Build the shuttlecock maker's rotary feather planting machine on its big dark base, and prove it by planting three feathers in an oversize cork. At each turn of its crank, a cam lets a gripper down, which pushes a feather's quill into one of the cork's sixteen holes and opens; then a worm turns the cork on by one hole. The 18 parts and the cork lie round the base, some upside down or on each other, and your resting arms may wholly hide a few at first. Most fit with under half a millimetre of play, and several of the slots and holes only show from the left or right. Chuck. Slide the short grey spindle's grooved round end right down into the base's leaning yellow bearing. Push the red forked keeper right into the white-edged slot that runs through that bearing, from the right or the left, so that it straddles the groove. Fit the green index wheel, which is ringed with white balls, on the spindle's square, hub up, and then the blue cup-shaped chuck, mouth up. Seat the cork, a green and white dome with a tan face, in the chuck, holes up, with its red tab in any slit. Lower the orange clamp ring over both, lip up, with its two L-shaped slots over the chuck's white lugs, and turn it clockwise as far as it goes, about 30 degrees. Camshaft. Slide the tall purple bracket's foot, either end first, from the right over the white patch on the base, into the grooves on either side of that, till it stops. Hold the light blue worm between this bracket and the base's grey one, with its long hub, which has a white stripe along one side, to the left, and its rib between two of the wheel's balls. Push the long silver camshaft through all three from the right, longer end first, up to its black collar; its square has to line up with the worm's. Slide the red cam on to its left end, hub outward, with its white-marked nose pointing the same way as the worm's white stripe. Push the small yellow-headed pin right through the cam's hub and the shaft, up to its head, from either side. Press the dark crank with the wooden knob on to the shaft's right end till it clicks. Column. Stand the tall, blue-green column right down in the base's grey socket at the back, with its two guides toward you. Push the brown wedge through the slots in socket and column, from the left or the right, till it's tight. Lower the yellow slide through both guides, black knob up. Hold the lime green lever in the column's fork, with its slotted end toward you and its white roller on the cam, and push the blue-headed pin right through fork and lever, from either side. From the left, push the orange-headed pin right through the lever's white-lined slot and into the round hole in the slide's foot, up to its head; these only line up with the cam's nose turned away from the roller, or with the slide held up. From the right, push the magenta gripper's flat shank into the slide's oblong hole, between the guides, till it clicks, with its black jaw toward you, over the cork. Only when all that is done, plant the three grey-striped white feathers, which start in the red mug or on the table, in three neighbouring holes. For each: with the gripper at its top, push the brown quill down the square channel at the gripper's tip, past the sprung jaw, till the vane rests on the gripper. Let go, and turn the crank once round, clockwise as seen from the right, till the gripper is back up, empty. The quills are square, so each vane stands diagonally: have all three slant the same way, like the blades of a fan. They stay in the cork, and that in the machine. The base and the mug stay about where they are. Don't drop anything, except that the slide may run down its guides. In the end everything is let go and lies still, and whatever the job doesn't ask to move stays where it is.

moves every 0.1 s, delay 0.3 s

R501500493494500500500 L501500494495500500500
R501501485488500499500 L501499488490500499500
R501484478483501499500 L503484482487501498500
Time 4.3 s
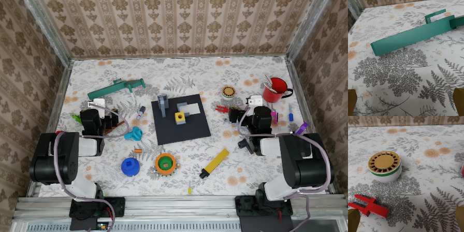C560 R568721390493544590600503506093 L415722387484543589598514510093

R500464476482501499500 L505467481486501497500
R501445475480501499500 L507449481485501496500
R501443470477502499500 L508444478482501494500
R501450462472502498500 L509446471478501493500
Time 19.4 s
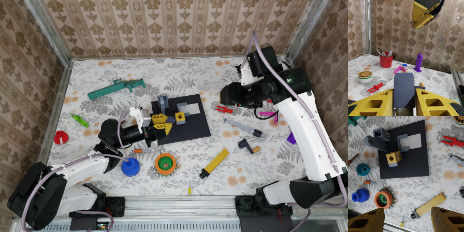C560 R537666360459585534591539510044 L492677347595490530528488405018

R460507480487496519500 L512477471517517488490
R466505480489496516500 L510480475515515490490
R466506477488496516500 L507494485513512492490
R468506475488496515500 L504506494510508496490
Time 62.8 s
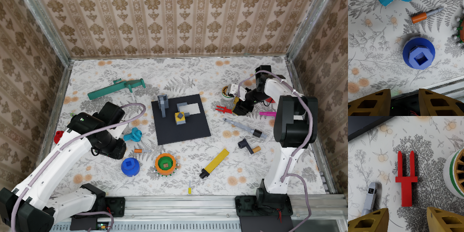C560 R558730393452586516532500595036 L444701331504599513595500468025

R490511503
R491507502
R493507502
R495506502
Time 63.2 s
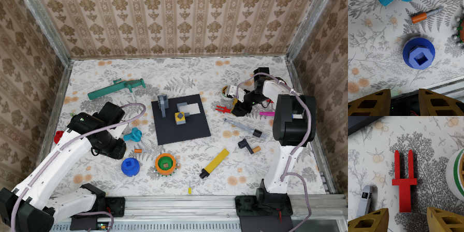C560 R557733393452586516533501594036 L444701331504599513595500468025

R494508502
R494510502
R494509501
R494509501
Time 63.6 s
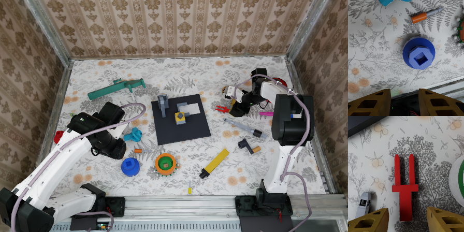C560 R555735394452586517533500594036 L444701331504599513595500468025

R494508500499500498500
R495506500
R496505500
R497503500
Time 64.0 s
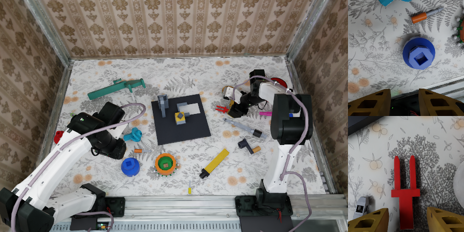C560 R554737394452586517533500594036 L444701331504599513595500468025

R498503500
R498503500
R498503500
R498503500
hold
R502501501
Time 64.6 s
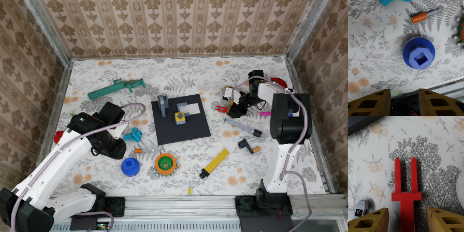C560 R553738394452586516533501594036 L444701331504599513595500468025

R502500501
R502500501
hold
hold
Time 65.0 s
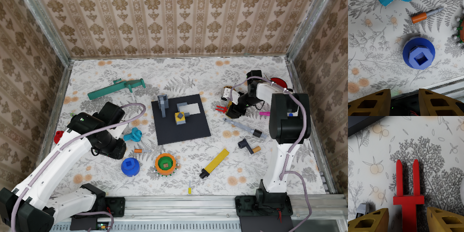C560 R553739394453587516533501594036 L444701331504599513595500468025

hold
R500499501500500500464
R500499500500500500464
R500499501500500500486
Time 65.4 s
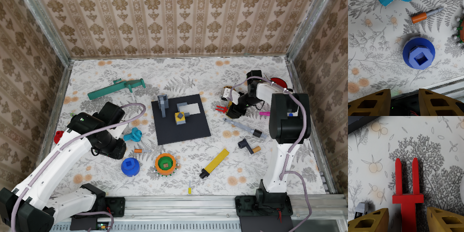C560 R553739394453587516533501594036 L444701331504599513595500468025

R500499501500500500488
R500499501500500500488
R500499501500500500488
hold
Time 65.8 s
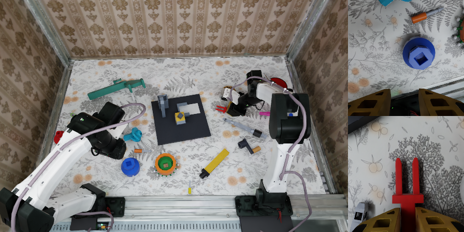C560 R553739394453587516533501594013 L444701331504599513595500468025

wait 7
R500488498500499500490
R501477496500498500490
R492468497505492499490
R483461496511487499490
R472461493516481498490
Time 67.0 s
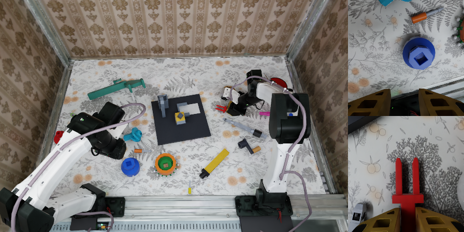C560 R553738395453587516533500594013 L444701331504599513595500468025

R465461492520478498490
R462470487520477498490
R463481483519478497490
R462488481519478498490
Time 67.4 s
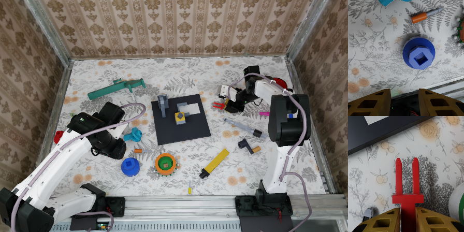C560 R548731395453586518523493597013 L444701331504599513595500468025

R463488482519479498490
R474487489516485499490
R478485492514489500490
R482486493512492500490
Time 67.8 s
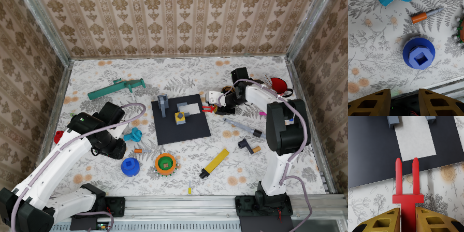C560 R535728388450585518501480598013 L444701331504599513595500468025

R481487490511492500490
R482487489510492501490
R486487492509494501490
R489487495508496501490
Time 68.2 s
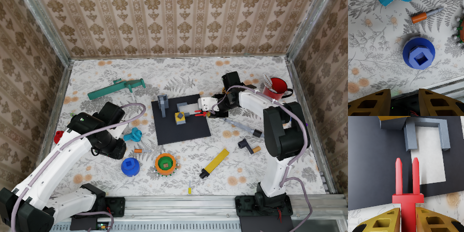C560 R528728384449584518490473596013 L444701331504599513595500468025

R490488496507497501490
R490488496506498501490
R491489496505498501490
R491489496504499502490
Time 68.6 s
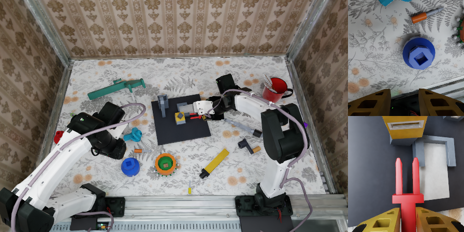C560 R523728382448583518485470594013 L444701331504599513595500468025

R492489496504500502490
R495489498504500502490
R497489498504500502490
R499489499504501501490
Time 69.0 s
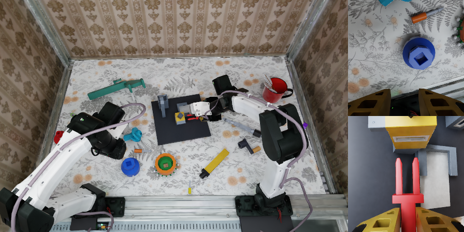C560 R520728381448583518483469594013 L444701331504599513595500468025

R499489499504501501490
R499489499504500502490
R499489499504500502490
R499490499504500502490
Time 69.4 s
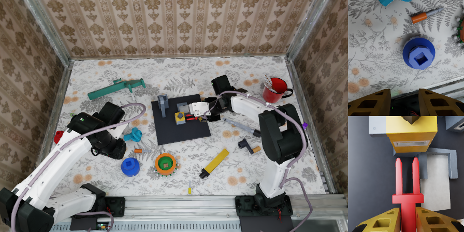C560 R519728381448583518483469594013 L444701331504599513595500468025

R499493499
R499497500
hold
hold
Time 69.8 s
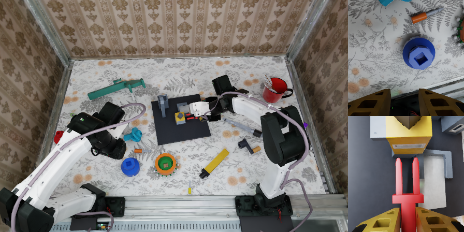C560 R519726381447582520484466593013 L444701331504599513595500468025

hold
hold
hold
hold
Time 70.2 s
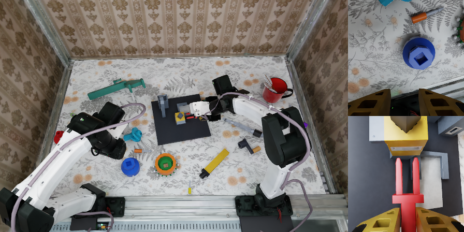C560 R519725381446582521484465592013 L444701331504599513595500468025

R498501499
R497501499
R497501499
R497501500
R498501500
R497501500
R497501500
R497501501
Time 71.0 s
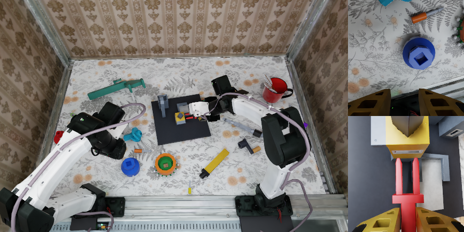C560 R518725380446582521484465592013 L444701331504599513595500468025

R498501501
R498501501
R498501501
R498502501
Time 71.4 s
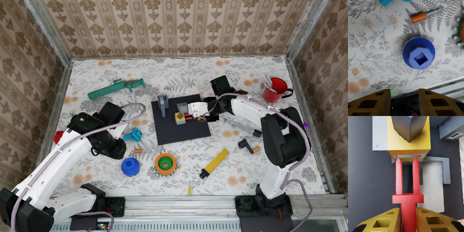C560 R517725380446581521483466592013 L444701331504599513595500468025

R499501502
R499502502
R499501502
R499501502
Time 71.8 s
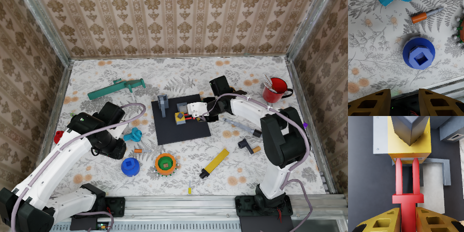C560 R517725380446582521484466593013 L444701331504599513595500468025

R499501502
R499501502
hold
hold
hold
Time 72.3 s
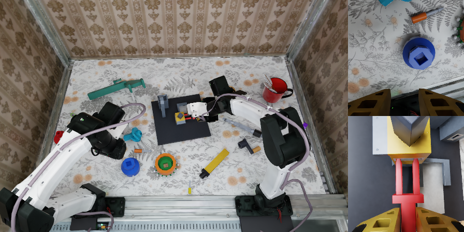C560 R517725380446582521484465592013 L444701331504599513595500468025

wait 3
R498501501500500499509
R497501502
R494500501
R493500500
R494500500500499500500
R494499499
R493499499499499501500
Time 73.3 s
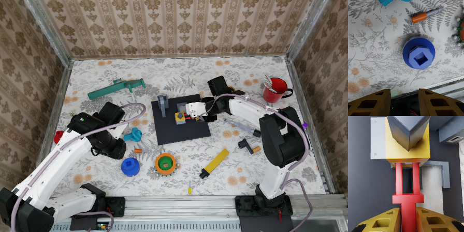C560 R515725380446582521483465592013 L444701331504599513595500468025

R492498498
R490497498499498502500
R492497498
R491497498
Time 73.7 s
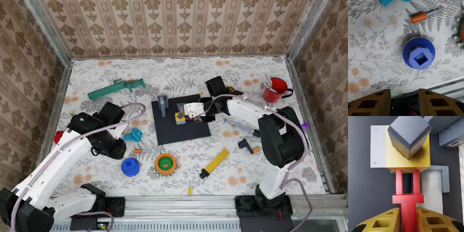C560 R513725380446582521483465592013 L444701331504599513595500468025

R490497498
R491497498
R490497498
R489497498
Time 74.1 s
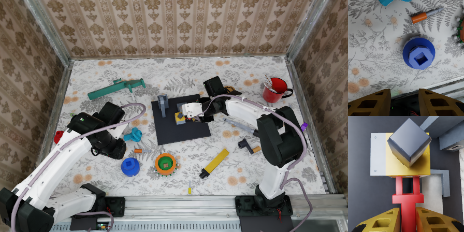C560 R512725379446582521483465592013 L444701331504599513595500468025

R490497498
R489497498
R489497498
R488497498
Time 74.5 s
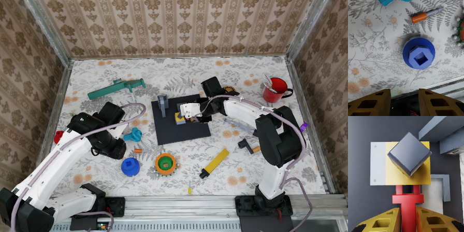C560 R510725379446582521482465592014 L444701331504599513595500468025

R487497498
R490497498
R488496497500498503500
R485494496500496505500
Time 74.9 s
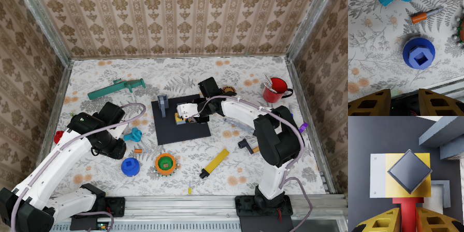C560 R508725379446582521483465592014 L444701331504599513595500468025

R483493496500496506500
R481491495501495507500
R478490494501494508500
R500500500500500500500
